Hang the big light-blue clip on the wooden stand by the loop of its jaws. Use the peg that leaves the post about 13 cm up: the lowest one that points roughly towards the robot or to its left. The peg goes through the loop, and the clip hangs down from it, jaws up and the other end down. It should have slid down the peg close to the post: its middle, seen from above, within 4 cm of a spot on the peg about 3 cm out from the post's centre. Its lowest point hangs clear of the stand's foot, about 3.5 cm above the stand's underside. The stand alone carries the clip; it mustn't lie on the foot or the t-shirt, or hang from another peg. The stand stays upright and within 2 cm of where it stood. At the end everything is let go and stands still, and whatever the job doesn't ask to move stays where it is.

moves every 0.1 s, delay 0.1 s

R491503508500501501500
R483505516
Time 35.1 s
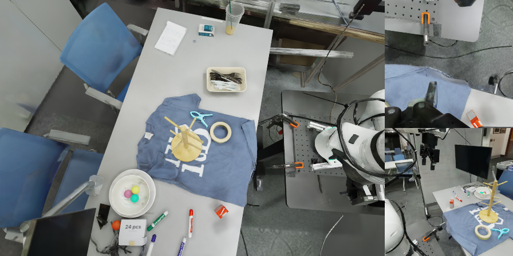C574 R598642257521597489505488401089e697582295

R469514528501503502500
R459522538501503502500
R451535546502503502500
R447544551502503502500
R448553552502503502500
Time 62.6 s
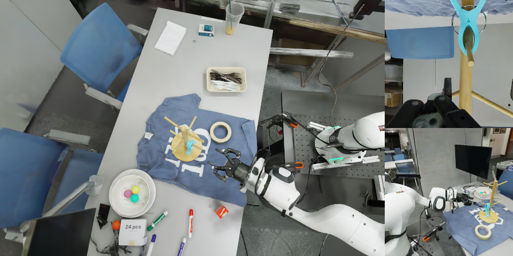C574 R520718282421532552445502416062e664663215

hold
hold
hold
hold
hold
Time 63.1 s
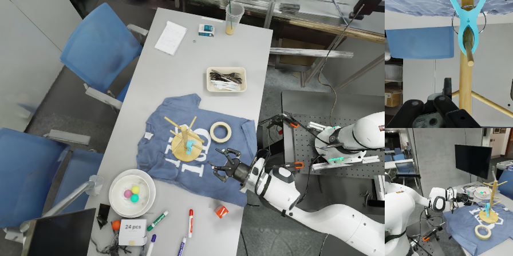C574 R520718282421532552445502416062e664663215

hold
hold
hold
hold
hold
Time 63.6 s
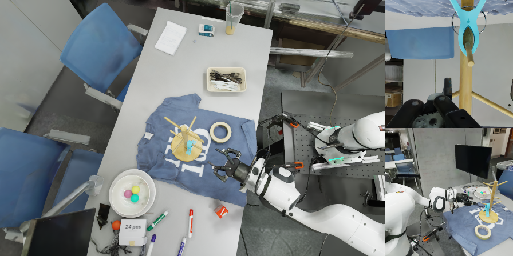C574 R520718282421532552445502416062e664663215

done
